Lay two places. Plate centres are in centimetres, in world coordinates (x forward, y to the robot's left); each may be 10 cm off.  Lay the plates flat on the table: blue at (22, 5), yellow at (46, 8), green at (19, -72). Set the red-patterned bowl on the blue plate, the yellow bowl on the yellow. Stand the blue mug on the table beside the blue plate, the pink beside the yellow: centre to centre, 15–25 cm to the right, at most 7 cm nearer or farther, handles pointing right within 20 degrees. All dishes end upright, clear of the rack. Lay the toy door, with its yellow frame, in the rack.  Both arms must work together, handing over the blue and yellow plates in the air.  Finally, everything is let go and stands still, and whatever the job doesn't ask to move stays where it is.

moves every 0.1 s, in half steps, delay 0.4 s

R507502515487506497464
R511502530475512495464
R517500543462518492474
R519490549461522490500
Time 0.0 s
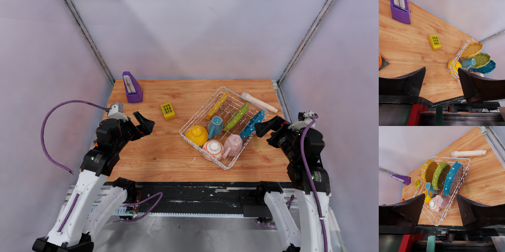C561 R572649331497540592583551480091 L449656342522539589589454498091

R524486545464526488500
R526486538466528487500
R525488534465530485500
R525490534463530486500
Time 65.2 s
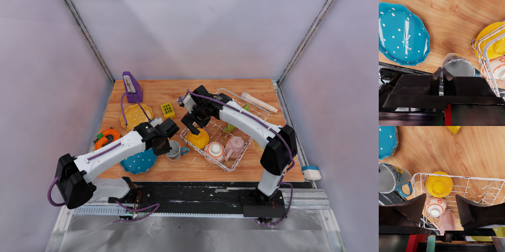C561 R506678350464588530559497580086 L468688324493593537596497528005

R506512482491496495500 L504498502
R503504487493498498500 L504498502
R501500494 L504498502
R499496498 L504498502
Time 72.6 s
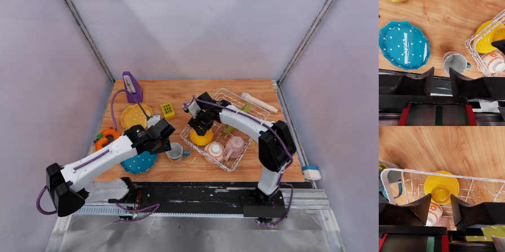C561 R512693354465590526558499582056 L466680325499587549598491518042

R529402510505494506490 L510490525518504488500
R525378505505494509490 L516488529520506484500
R524388504506496508490 L514490527519504485500
R523382502508498509490 L517482530522504482500
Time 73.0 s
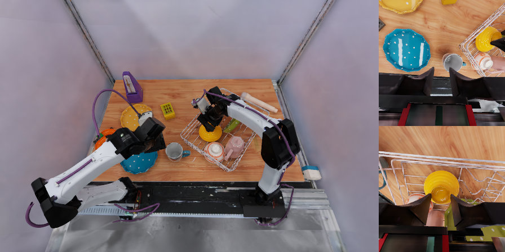C561 R524692359470592524559498581056 L464673326507582557597482515042

R518380500505500509490 L519478533525504480500
R514380501504500507490 L521480535525504477500
R493380514501504514490 L523470538531504472500
R472394520498508520490 L527460542536506468500
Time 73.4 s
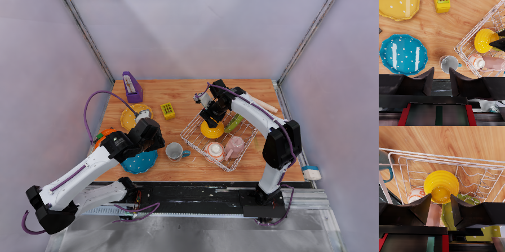C561 R526683359468592524557499582056 L464669327514576563596474511042

R456412526490512526490 L532452546542508466500
R445430524484514528490 L535446549545508463500
R441436517478516533490 L538442549546508462500
R439434511476518537490 L539438551546508462500
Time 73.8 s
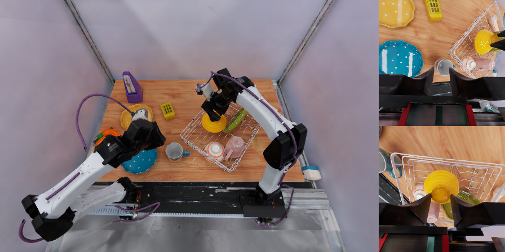C561 R526667360466590527557497582056 L466666330522567571593463506042

R441436504473520543490 L538432549548508461500
R441438497468522547490 L538428549549508459500
R451454488463524546490 L535424546549510459500
R461464488458528547490 L534422545549510459500
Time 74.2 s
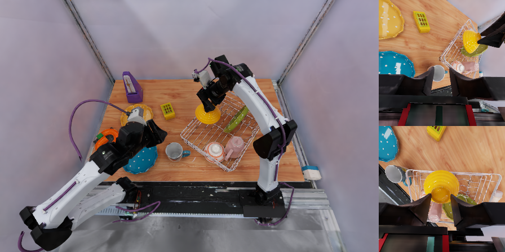C561 R518658366459587527562505578056 L468660334534549580586448495042

R474474487456528544490 L532420539549510459500
R479476494457530545490 L531420534548510461500
R474460500462530549490 L540432542542508466500
R468444503468528549490 L549444550536506471500
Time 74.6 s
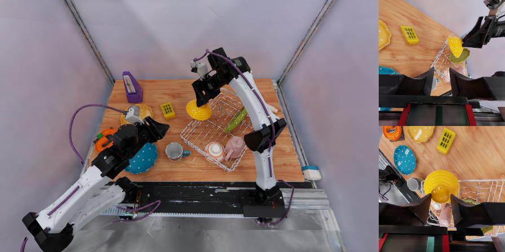C561 R509653367447582520568528568056 L472652339543524587574436481042

R471426506483520545490 L543460543526504478500
R471416506486518545490 L529472526520504484500
R473422502478520546490 L511472507516502485500
R476428502471522547490 L504466499514502486500
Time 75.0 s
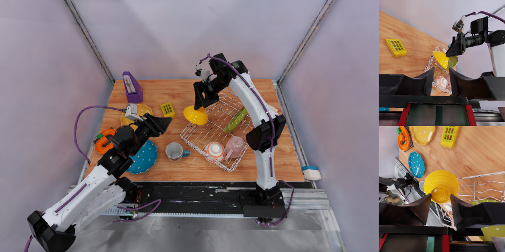C561 R507659366441580508574550545056 L476644345547503588565431468042

R475432505468524549490 L506478498511502488500
R475432507468522549490 L506488498508502491500
R476430509467522551490 L504492499505502493500
R473424512468520549490 L504494499503502495500
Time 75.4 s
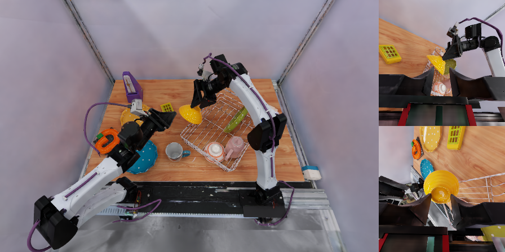C561 R504657367433574505572562532056 L479644349547499588563431465042

R475424513465520549490 L504492499
R483420511480512542490 L504496499
R486420509480510539490 L503502500
R489418509482510538490 L503506500
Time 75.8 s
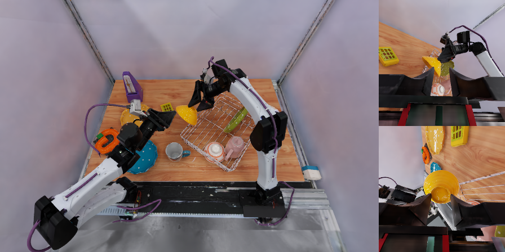C561 R501660367425566500566575507056 L479643349547495588561430463042

R494422508482508538490 L500506500
R495428507479510538490 L500504500
R495426509478510539490
R496424508481508536490 L500504500
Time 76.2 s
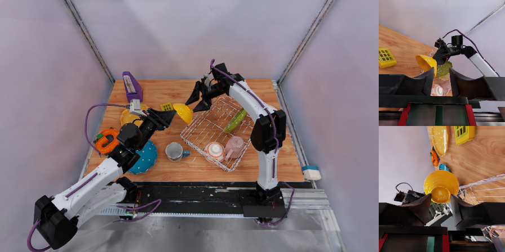C561 R497660369418558498557581487056 L479641349548493588559429462042

R499418508493504532490
R505414506503500526490
R508416504509496524490
R512422498511494520490
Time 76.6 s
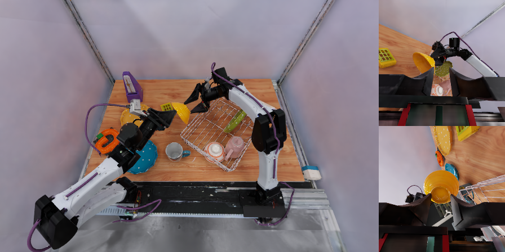C561 R495662370414550496549581469056 L479641349548493587559429462042

R512424498511494520490
R512430498511494517490
R506442498510496512490
R500464497508496509490
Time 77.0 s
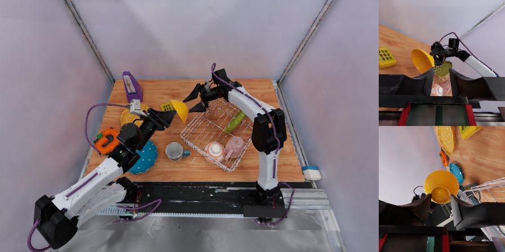C561 R494661372411546496544582463056 L479641349548493587559429462042

R496484498504496505490
hold
R497510503
R497514503
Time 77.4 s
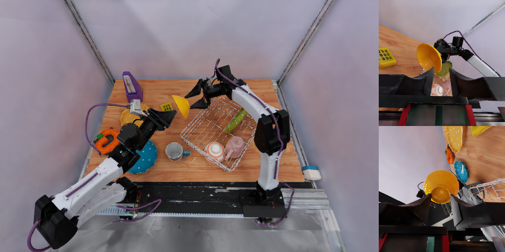C561 R496651371408539497538587467056 L479642349548493587559429462042

R498518501496502495490
R498518501496502495490
R498518501496502495490
R500518503496502495490
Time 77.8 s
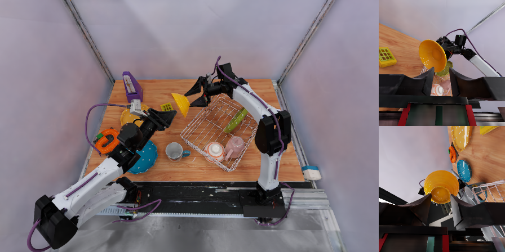C561 R496649371407537496536588469056 L479642349548494587559429462042

R500518503
R501516504
R501516504
R499514506
R498512504
R500510503
R501506502
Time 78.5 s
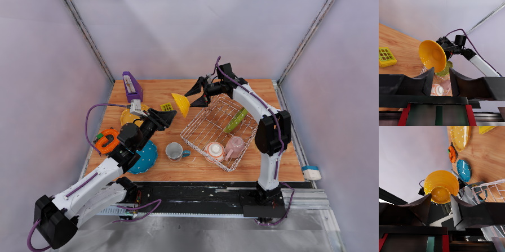C561 R496650371407538496537587468056 L479642349548494587559429462042

hold
hold
hold
L520490512500498503500
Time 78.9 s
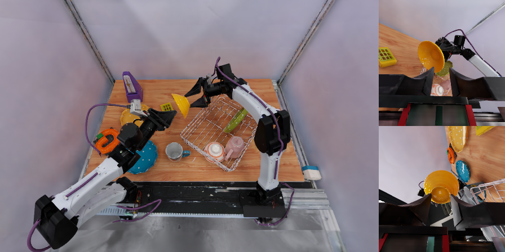C561 R496651372408539496538587467056 L479642349548494587559429462042

L536484519498496504500
L546474524498494504500
L527468524501492502500
L510472528503488500500
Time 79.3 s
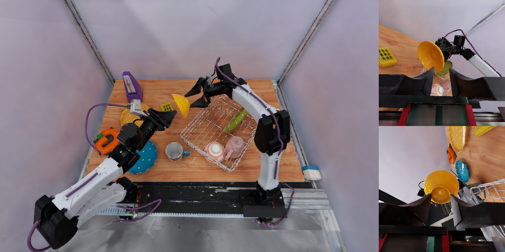C561 R496651372408539496538587468056 L480642349548494587559429462042

L500470528507488499500
L507474531506490501500
L510476528506492501500
L505468519509494498500
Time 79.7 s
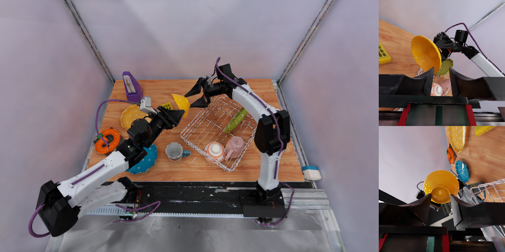C561 R496651372408539496538587468056 L487644351549500587561429465042

L504458517511494494500
L504454517514496491500
L508454522514496491500
L508456522514496491500
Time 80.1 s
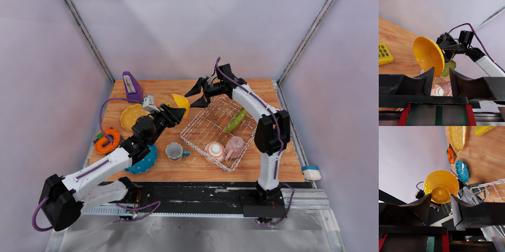C561 R496651372408539496538587468056 L489646355546504589565430469042

L505454519514496491500
L500450513514496491500
L499450508514496491500
L498450507512496493500
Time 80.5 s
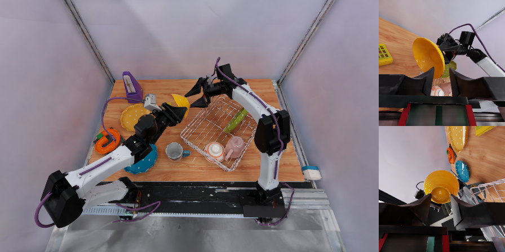C561 R496651372408539496538587468056 L490646356546503589565430469042

L498454507512498493500
L498456507511498494500
L498462507511498494500
L498476504507498496500
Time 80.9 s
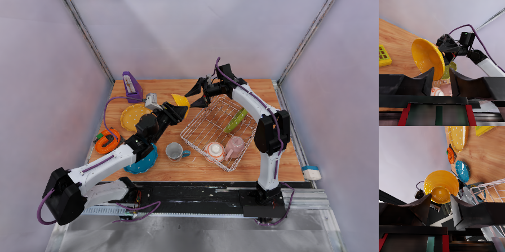C561 R496651372408539496538587468056 L490646357545502589564430469042

L497490503
hold
L498504501
L498504501
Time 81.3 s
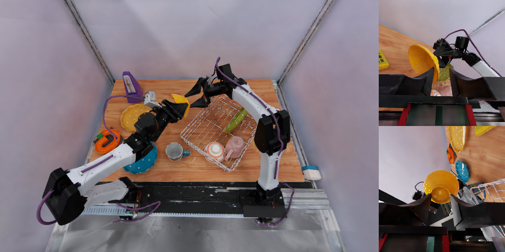C561 R496651372408539496538587468056 L491641358545497589562429466042

L498504501
L500504500
L500504500
hold
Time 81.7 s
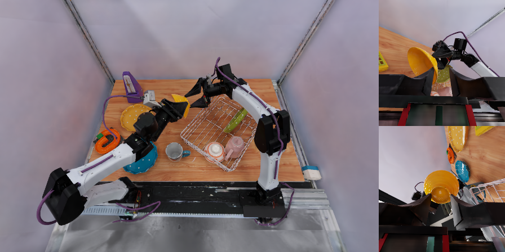C561 R496651372408539496538587467056 L491640358544495590562430466042

L500504500
L500504500
L500504500
L500504500498500501460
L502504499498500501460
L502502499500502500471
R495504504500502497460 L506492495
R497504503500502497460 L505492496
R497504503500502497460 L505492496
R497504503 L505492496
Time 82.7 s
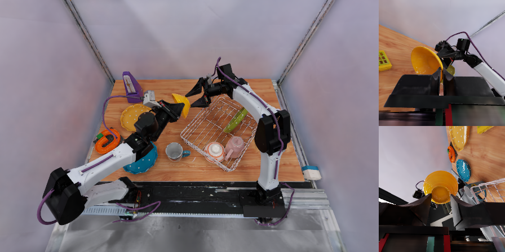C561 R497651371407538495537587467055 L490642359542498591564430468005

R497504503 L505492496
R497504503 L505492496
R497504503 L505492496
R497502503 L506492495
R497502503 L506492495
L505492496
L505492496
L505492496
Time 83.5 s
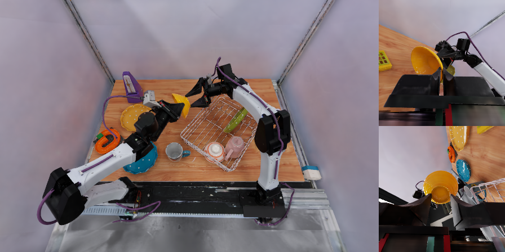C561 R497651372407538495537587467055 L489642359542498591564430468005

L505492496
L505492496
L505494496
R498504501 L505494496
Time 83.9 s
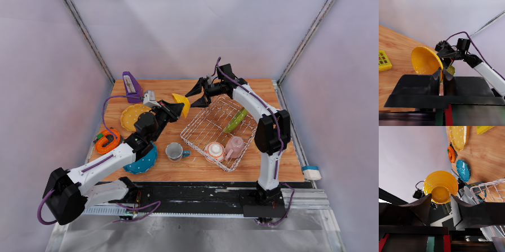C561 R497651372408538495537587467055 L489642359542498591564430468005

R498504501 L505496496
R498504501 L505496496
R498504501 L505496496
R498504501 L505496496
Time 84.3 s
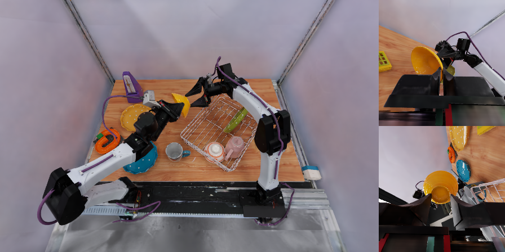C561 R496650372408538496537587468055 L489641359542497591564430468005

R498504501 L505496496
R499506498 L505496496
R500506500 L505496496
R498506501 L505496496
R497504500 L505496496
R500504500 L503496497
R500506500 L503496497
R500504500 L503496497
R500504500 L503496497
R500504500500500500528 L503496497
R501504502500500500528 L503496497
R504504502500500500526 L503498497
R510494500 L483510511495488504496
R539482507501496504500 L447524515494480508496
R565476516501496504500 L422532509492478512496
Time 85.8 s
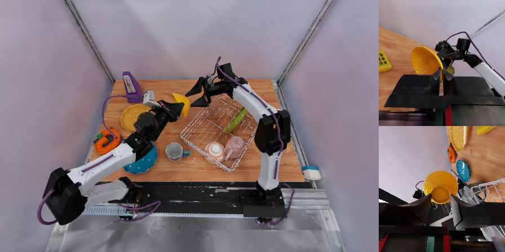C561 R496651372408540498539586467079 L492640357548494588560430462005

R567474515502496506500 L424534508492480512496
R577472515510502497500 L420558522484478528496
R578470506517504486500 L428596538473480546496
R569470495524506475500 L430628550463480562496
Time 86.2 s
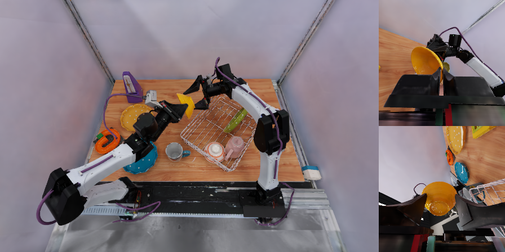C561 R496653373409541498540585466082 L493638355551493585558429459005

R566468492530510467500 L425626551461480569496
R568474488532512463500 L426614548463480569496
R571466486534512459500 L423612545463482569496
R571458486537512460500 L419616543462482570496
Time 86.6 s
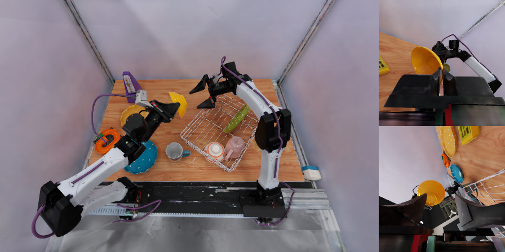C561 R503655376412548501544582465082 L485637355549494587561432460005

R570460484537512457500 L414616540460482571496
R568462488536510455500 L411614537460484571496
R565466488536510455500 L407610532463484572496
R561470486533508455500 L405608529462484573496
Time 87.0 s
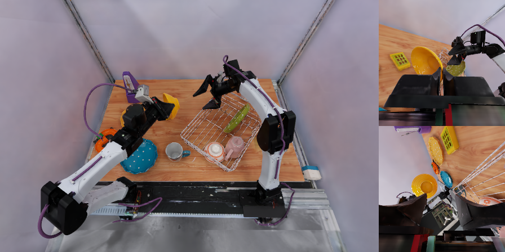C561 R509658376424565510559574469082 L478646361546514588577445468005

R560468485533508455500 L402606526462486573496
R563466485532508453500 L398602524462486573496
R565468485530510452500 L391600522462484573496
R565474485529510453500 L387600520462484573496
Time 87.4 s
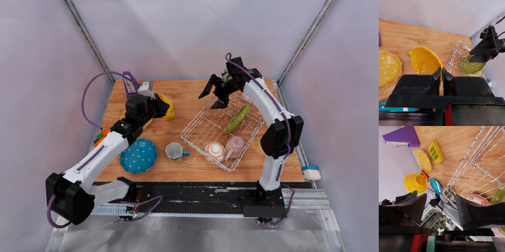C561 R516659375443579524574562473082 L472655367539534586589462475005

R567476487528510452500 L385596517461484576496
R568478488528510452500 L381594515461484576496
R569476490526510450500 L380590511460484577496
R571476489526510450500 L377586508460486577496
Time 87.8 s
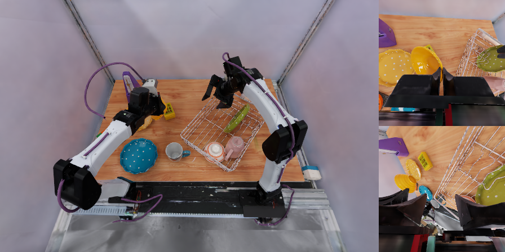C561 R521659374465586536586545476082 L466664372530551580595481477005

R574476489525512448500 L374584505458486578496
R574474489525512448500 L372582502458488578496
R575472490525514448500 L369578498458488578496
R576470492525514448500 L367576495457488580496
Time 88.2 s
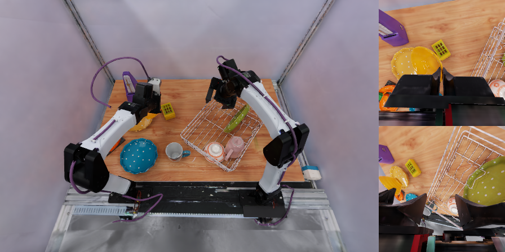C561 R526661373488588546594525476082 L459673378516565574598501478005

R576468492525514448500 L367572493457488580496
R573466494525514451500 L378582486459488573496
R567464494524512454500 L388592480462488564496
R559462496524512463500 L399588472467490558496
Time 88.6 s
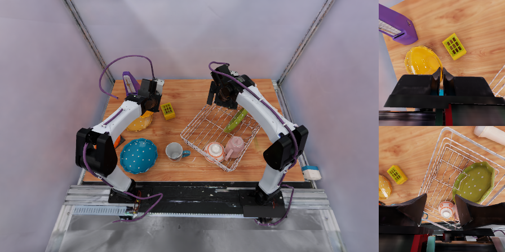C561 R532663372512583554596503473082 L450682384499575566595522476005

R560460495521514462500 L411560470474490547496
R559456493520518458500 L419536468480488539496
R562456488514522455500 L425522466482488535496
R564462481506526451500 L427522464481488534496
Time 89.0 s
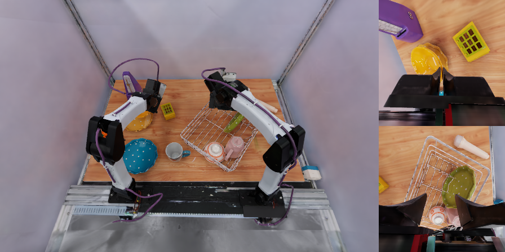C561 R538665371534573559593482469082 L443693387484580558589537473005

R562464481501528450500 L430524462481488534496
R559464483499528454500 L429524460480488532496
R553464480498522463500 L434524461481488531496
R552466481500518472500 L447520463482488525496
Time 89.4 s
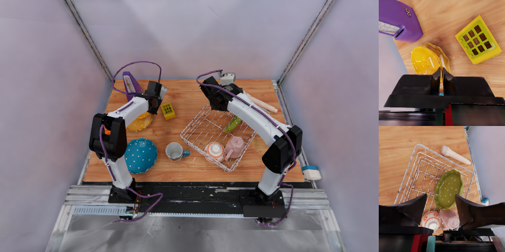C561 R542663370550561562586467462082 L441696388481580557587541471005

R551468484499514477500 L463510471487492521496
R548470489502512480500 L476502481491494515496
R546476493500510482500 L485496489498496510496
R546478496502510483500 L493494495499496506496
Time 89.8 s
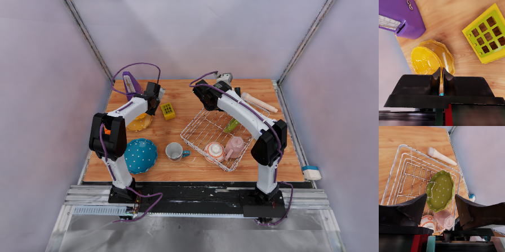C561 R546663370567550555574451455082 L436698387474581553584546472005

R540480498500508487500 L497496500
R536480496500508490500 L501496502
R530482496499506493500 L505496503
R530482496499506493500 L507496505
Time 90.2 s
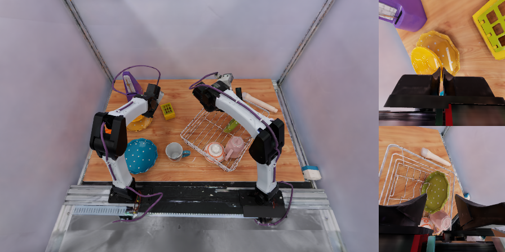C561 R549662369572544553569445452082 L432699384467581548582550471005

R529482497501506494500 L507496505
R529482497501506494500 L504496505
R526484497500506497500 L504496505
R522486498 L504496505
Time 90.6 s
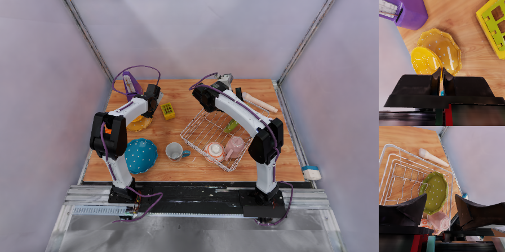C561 R550662369574542553567443452082 L432699383465581548581552472005

R513488500 L504496505
R504488499 L504496505
R499490498 L504498505
R499492498 L504498505
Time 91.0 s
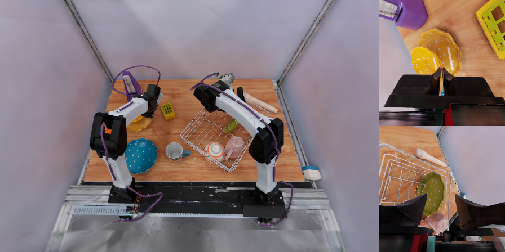C561 R552661369576541551564441451082 L432699383465581548581552472005

R499494498 L503498503
R499494498
R499496498
R499496498
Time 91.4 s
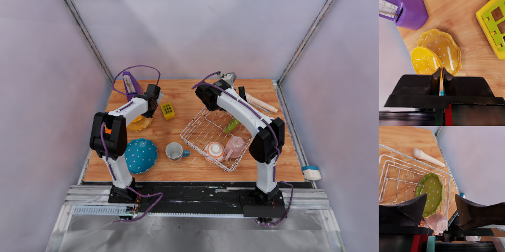C561 R553660369576540550564441451082 L432699383465581548581551472005

R499496498
R499496498
hold
hold
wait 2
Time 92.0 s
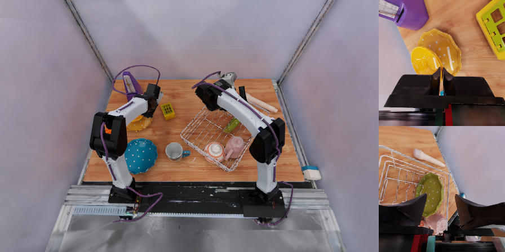C561 R553660369576540550564441450082 L432699383465581548581551473005

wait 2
R521518503495502494460 L500506503
R539528504492502491460 L501510504503500500496
R552536504489502486472 L501514504
R553536505487502485500 L501518504
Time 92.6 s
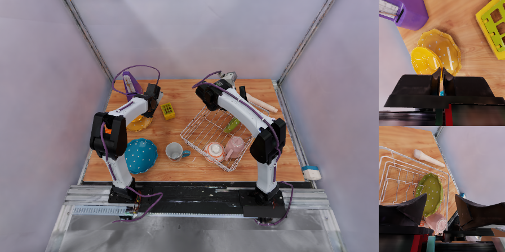C561 R553659369576540551564442450082 L432699383466581548581551472005

R535522508491500489500 L497520500
R523520512494498489500 L497528497501500502496
R518518516494496489500 L498532494
R520518515494496489500 L496534493
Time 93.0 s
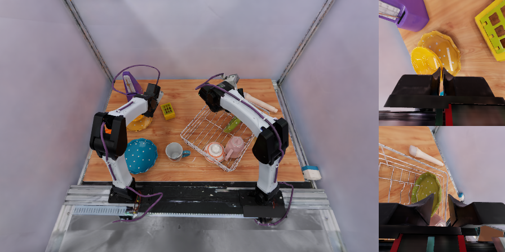C561 R558663368578540548562438451042 L432698384466580550582551473005

R521518516494496489500 L495532494
R517512512496498493500 L495526494
R512508505496498493500 L496530493498500504496
R510506502498498494500 L495534491498500504496
